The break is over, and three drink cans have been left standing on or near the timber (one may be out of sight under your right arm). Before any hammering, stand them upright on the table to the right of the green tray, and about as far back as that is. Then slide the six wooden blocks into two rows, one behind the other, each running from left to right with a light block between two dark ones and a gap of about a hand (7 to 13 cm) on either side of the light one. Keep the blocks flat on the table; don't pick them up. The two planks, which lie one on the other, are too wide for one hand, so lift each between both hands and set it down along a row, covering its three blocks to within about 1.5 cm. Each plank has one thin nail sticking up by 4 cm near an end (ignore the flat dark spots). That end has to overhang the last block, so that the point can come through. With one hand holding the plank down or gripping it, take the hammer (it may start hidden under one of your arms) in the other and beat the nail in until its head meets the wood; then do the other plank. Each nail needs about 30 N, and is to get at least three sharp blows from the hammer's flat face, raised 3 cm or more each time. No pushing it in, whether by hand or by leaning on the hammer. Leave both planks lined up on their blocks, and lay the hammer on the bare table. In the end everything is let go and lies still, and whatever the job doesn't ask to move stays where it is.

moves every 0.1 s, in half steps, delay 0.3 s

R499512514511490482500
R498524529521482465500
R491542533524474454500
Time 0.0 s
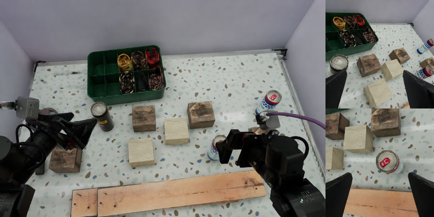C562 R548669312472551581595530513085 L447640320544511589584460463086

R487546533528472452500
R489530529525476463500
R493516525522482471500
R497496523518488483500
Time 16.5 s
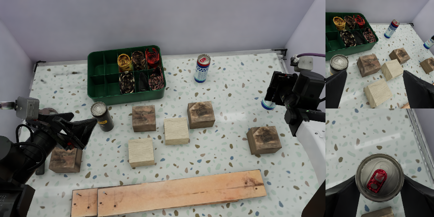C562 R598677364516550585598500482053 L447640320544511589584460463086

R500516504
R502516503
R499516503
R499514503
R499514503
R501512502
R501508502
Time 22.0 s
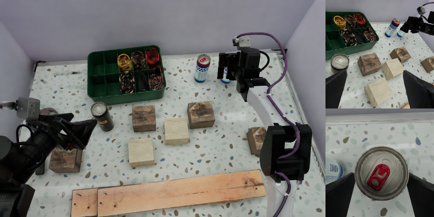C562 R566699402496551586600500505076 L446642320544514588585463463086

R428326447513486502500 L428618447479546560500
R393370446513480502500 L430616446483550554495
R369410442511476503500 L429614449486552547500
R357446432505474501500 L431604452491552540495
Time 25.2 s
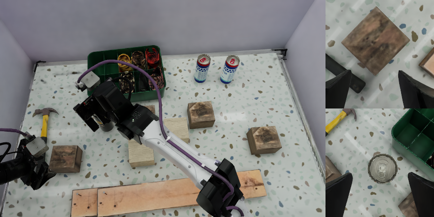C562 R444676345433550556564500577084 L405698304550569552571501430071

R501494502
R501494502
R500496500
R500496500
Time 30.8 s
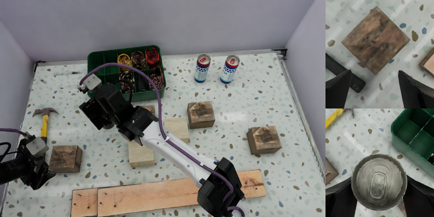C562 R444679346434550556565500576056 L405698304550570552571501430071

R503486498
R502486496
R502486496
R502486499
R502486499
R502484499
R537462509501510502490
R575438519501520502490
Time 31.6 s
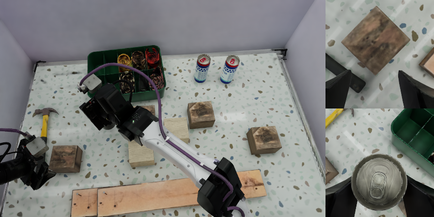C562 R445680345434551556565500576056 L405698304550570552571501430071

R609424529502522503490
R632414549506526506490
R644430574506528506490
R643456588506528506490
R637492594503526501490
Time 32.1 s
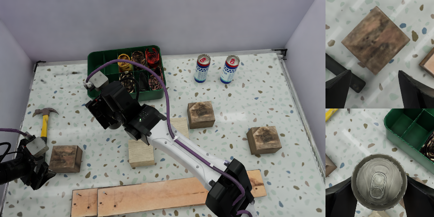C562 R453674345437552558568500574056 L405698304550570552571501430071

R636520592499524498490
R632532592495524496490
R630530593496522498490
R625524596497522499490
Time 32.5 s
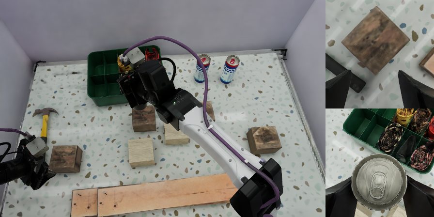C562 R478664359447549569579500561056 L405698304550570552571501430071

R620530599496524498490
R597534612497524499490
R576548627500522500490
R548574623503518501490
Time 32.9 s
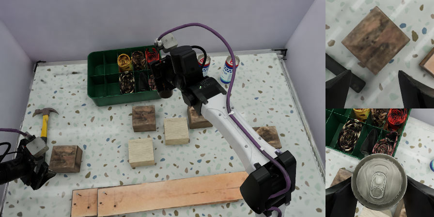C562 R501666373459551576588500548056 L405698304550570552571501430071

R532596611503514501490
R515620574497508499490
R503620554497504499490
R497608534
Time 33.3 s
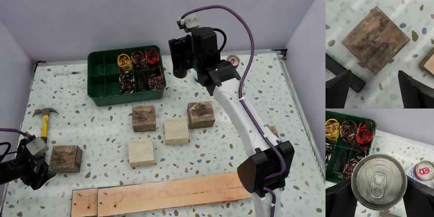C562 R515664391467545583593500537056 L405698304550570552571501430071

R493602527
R492604523500500500490
R492600518
R492584518
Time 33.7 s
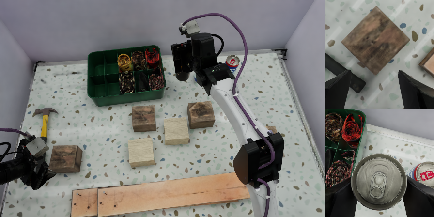C562 R517677396470548582594500535056 L405698304550570552571501430071

R494580517500500500490
R495572515
R496564514
R495566512
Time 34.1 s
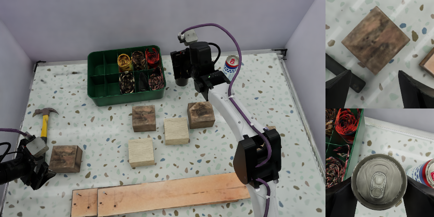C562 R516686396470549582594500534056 L405698304550570552571501430071

R497566511
R496560509496500498520
R495554512497500499520
R495556512497500499519
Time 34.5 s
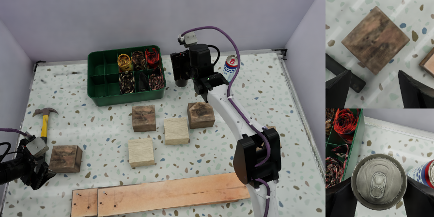C562 R516688397470548582594500534056 L405698304550570552571501430071

R499568503491500496500
R501576497485500495500
R501578495483500494500
R503568494485500495500
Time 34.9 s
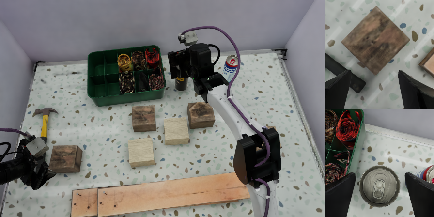C562 R516685399469543585594500534075 L405698304550570552571501430071

R504540491489500497500
R503506494
R501490495
R500490496
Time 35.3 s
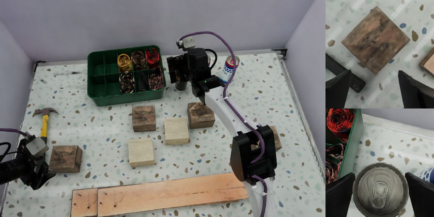C562 R516695399470548582594500534076 L405698304550570552571501430071

R501488497
R502486499
R500484500
R500484500
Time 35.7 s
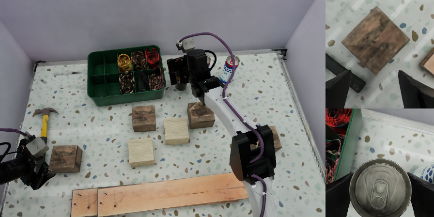C562 R516697398470550581594500534076 L405698304550570552571501430071

R500484500
R500484500
R500484500
R500484500
R500484500
R500486500
R500488500
R500496500
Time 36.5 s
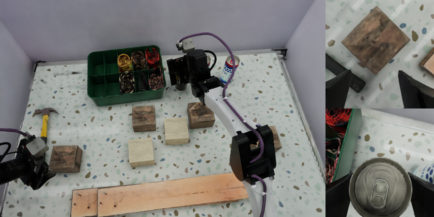C562 R516697398470550581594500534076 L405698304550570552571501430071

hold
R500508500
R500508500
R500508500
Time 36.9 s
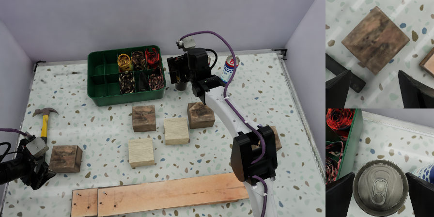C562 R516694398470549582594500534076 L405698304550570552571501430071

R502482480499498498500 L496530509503498501500
R508456461499494498500 L494558517
R512438429500488496500 L508576514499496498500
R514418409502482496500 L521582509493494492500
R510436381501472495500 L528552516497492495500
R508464370499466494500 L529524530500492500500
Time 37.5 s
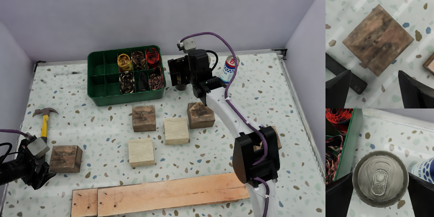C562 R517694395470551580594500535076 L404702305549569552572501430071

R507508355492460491500 L540508533501490502500
R506538351484458488500 L552504530502488503500
R504548347483456487496 L565502520501486502500
R504542347483456487500 L570500517503484501500
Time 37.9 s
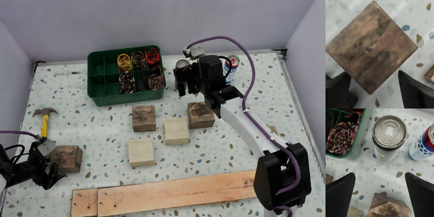C562 R521683375464553576590499544076 L408709306551569552573497432071

R506540346484456488495 L565500516503482501500
R508540345484456488500 L559500514503482501500
R505542356485460490500 L546500515503482501500
R503548365483462491500 L535498517504482500500
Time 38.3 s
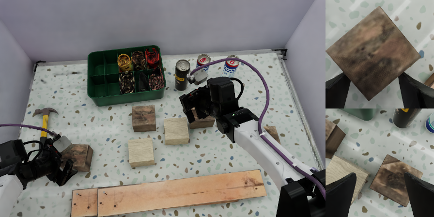C562 R524687352455561565581498558072 L419710308549570553574499433071

R501550393484472493500 L527500515503484501500
R500550417484478493500 L525504511503488501500
R496544449485484495500 L517504509503492501500
R493536467488488495500 L508504507504494502500
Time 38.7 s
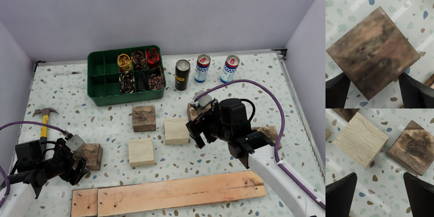C562 R527689331448564556571497570071 L428709309547570555577499436071

R490528478489490497500 L501502506504494502500
R491528480489492497500 L500502504504496502500
R492528482489492497500 L500500504
R492528482489492497500 L500500504
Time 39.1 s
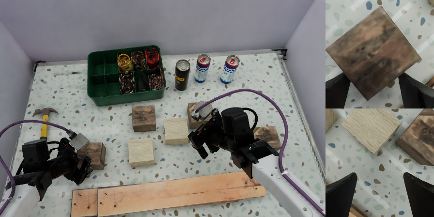C562 R528692325447566552568497573071 L430710310545570555579498438071

R493526483490492499500 L500500504
R495524487492494498500 L499500505
R498522492493498500500 L499498505
R500518496 L498500504
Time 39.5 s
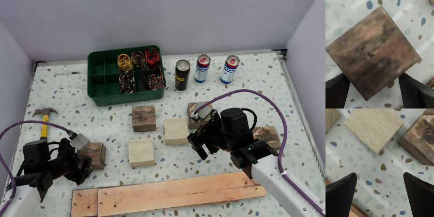C562 R528692324446567551567498574071 L431710309544570556579499439071

R500510500 L499500503
hold
R499496503
R500496504
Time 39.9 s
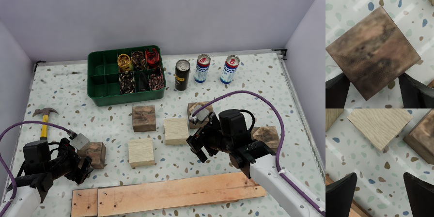C562 R527695323445569547565500576071 L430710310544569557580500440071

R499496503
R499496503
R500496504
R499496503
R500496504
R500496504
R501496502
R499496503 L490484467492502498500
R499496503 L479468436486502496500
R499496503 L475426452489498502500
R502496503 L477384488497494506500
R501496502 L531384533500510512500
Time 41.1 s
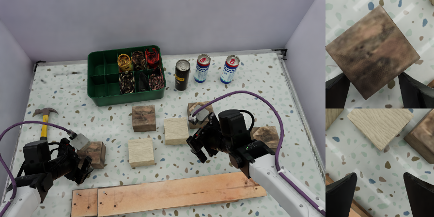C562 R527695322445569547565500576071 L430710309543570556580499440071

R499496503 L574410552497524518500
R499496503 L613454552487534521494
R499496503 L616480553483534526494
R501496502 L607488561485530530486
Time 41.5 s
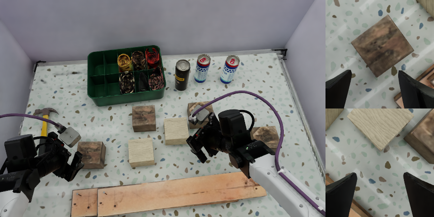C562 R527695322445569547565500576071 L429693311541570559579505439071

R501496502 L602488568490532531490
R501496502 L600490569492532530480
R501496502 L599496568490534531487
R499496503 L598500566491538533478
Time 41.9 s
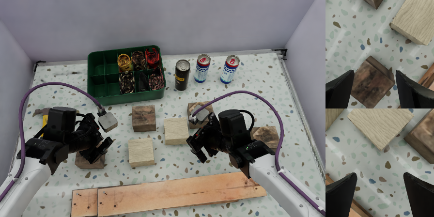C562 R527695322445569547565500576071 L451689321545578544561509421059

R501496502 L600504565489540534486
R501496502 L597512564491540533479
L597520564491538533488
L588534560494534529487
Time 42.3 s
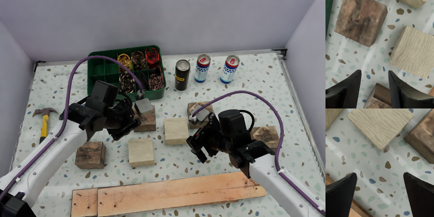C562 R527695322445569547565500576071 L471688335543584533543513411036

L581542557496532525495
L558548540497524518500
L539546531496516514500
L509528508494510510500
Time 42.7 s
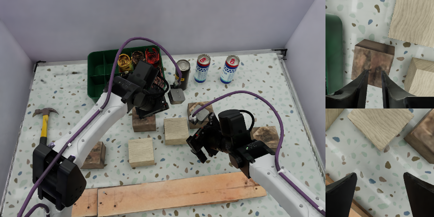C562 R527695322445569547565500576071 L491691349539588526525517405017

L496508500497506506500
L488496491497504506500
L488490491499504505500
L488490491499504505500
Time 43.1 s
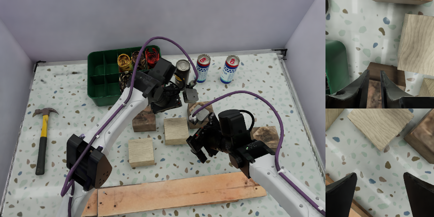C562 R527695322445569547565500576071 L500699356537590523517518403015

L489488493
L491488496
L495488499
L497494499
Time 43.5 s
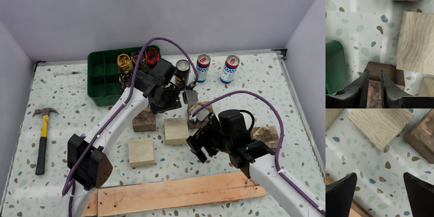C562 R527695322445569547565500576071 L499699355536591521516517403015

hold
hold
hold
L501496502
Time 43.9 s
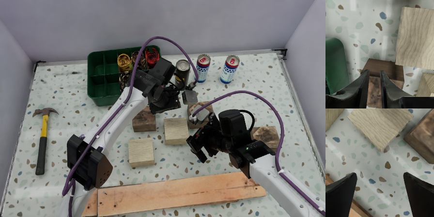C562 R527695323445569547565500576071 L498698354535592521514517402015

L501496502
L501498502
L501498502
L501498502
L501498502
hold
L507516512506502494500
L510534522511504491500
L491546517510504494500
L474536515510504497500
L453506511510504494515
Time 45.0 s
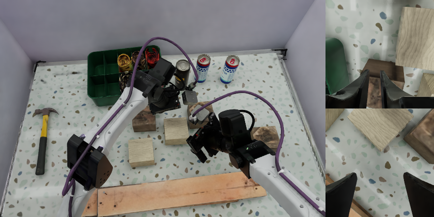C562 R527695323445569547565500576071 L498701354534592521514517402015

L434486513510504494515
L408480509508502493524
L394488501502502496514
L397492497501502495515
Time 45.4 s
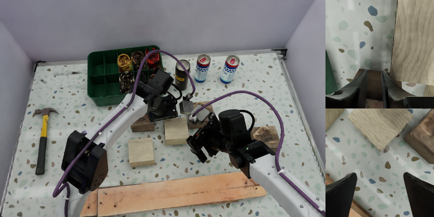C562 R527695323445569547565500576071 L495710353534592520511517402024

L400492495501504495507
L411492494500502496505
L417490492
L433492492
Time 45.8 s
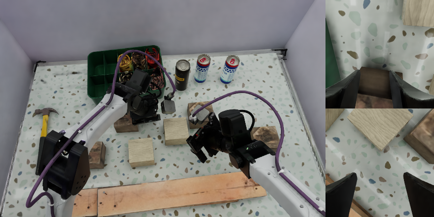C562 R527695323445569547565500576071 L479709353533592521513518402046

L445496488498502497500
L463494491499502494500
L477496492498502492500
L487496494498502492500
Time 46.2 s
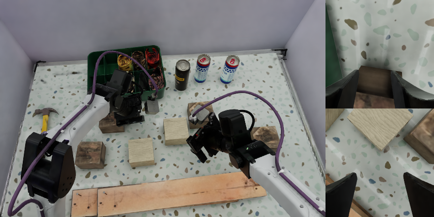C562 R527695323445569547565500576071 L465709352532592522513518403048

L492496493499502494500
L493496492
L496496493
L496496493
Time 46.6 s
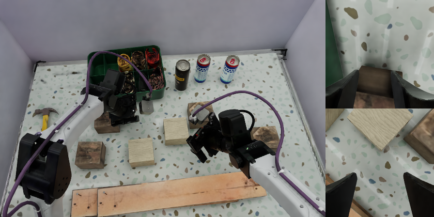C562 R527695323445569547565500576071 L462709352533592522513518403048

L494496494
L496496493
L495496496
hold
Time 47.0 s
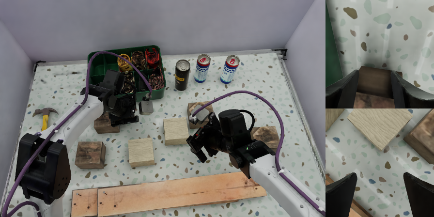C562 R527695323445569547565500576071 L462709352533592521513518402048

hold
hold
hold
R474504531503500501500 L519474485492494502500
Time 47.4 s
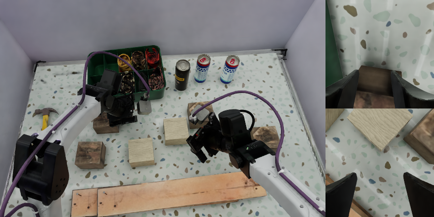C562 R527695323445569547565500576071 L461708351535591521513518402048

R447508561505502501500 L537448472488490503500
R437538567505500501500 L542412469487476498500
R439578551 L541392472491462492500
R468604521494502497500 L518408432487438485500
R486604508493504495500 L495426399482420480500
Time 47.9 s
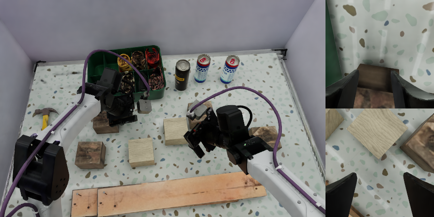C562 R523693328444566550565498576071 L462705350535592520515515402048

R484580509494506497500 L477458361475406480509
R476566511491506496500 L476476350472400479509
R458552520489506497500 L477496352469396479520
R444540530491506496500 L476506354467394480514
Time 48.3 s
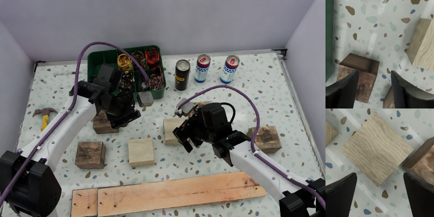C562 R517702334443566549564498577071 L464691339537590523539507408049

R433530541494506497500 L473512354466392481521
R426534540493506495500 L472516352465392483512
R500500500500500500500 L500500500500500500509
R500500500 L500500500500500500500
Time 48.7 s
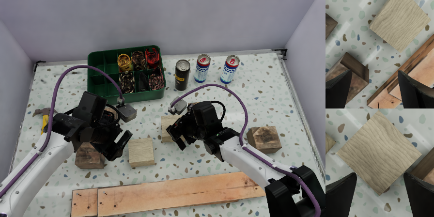C562 R512705337444567549565499576071 L459689313535590525575489435071

R531508473 L508504530504512502500
R518504483 L499528494493498504500
R508512486 L498508497
R507518484495498499500 L500502504
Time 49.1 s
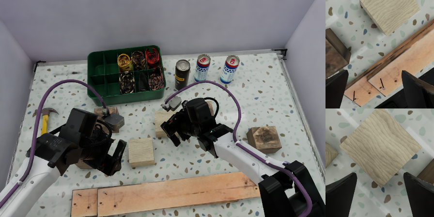C562 R508704340444566550566499575071 L457687303536589528584482449081

R507518484495498499500 L500506504
R507518484495498499500 L500506504
R507516484 L500506504
R506512490 L500506504
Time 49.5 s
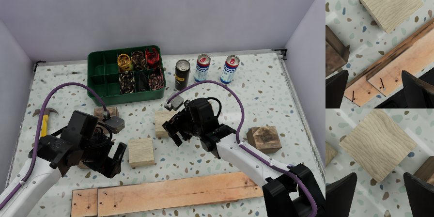C562 R509703340444565551566498575071 L457689302536589527584482449081

R504504495 L500506504
L500504504
L500500504
L500496504
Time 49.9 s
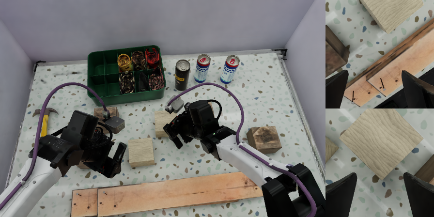C562 R510705338444567549566500575071 L457689302535590526584482449081

L499496505
L499496505
hold
hold
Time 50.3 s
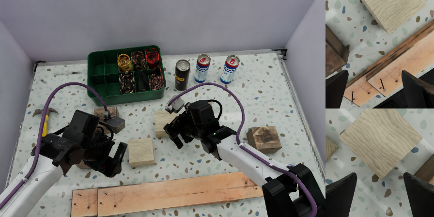C562 R510705338444566549565500576071 L457690302535590526585482450081

hold
hold
hold
R496524500495502496500 L491508461489472497500
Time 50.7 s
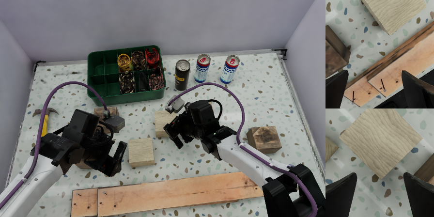C562 R510705338444566549565499576071 L457689303534590527585482450081

R490546499490502494500 L484516424478442494500
R476548507490502494500 L475524389475422489500
R469552514490502494500 L473524370478416485500
R456540523493504495500 L482530388487428482500
R450524529495504496500 L490542411494442482500
R447514533496506498500 L492560433490462490500
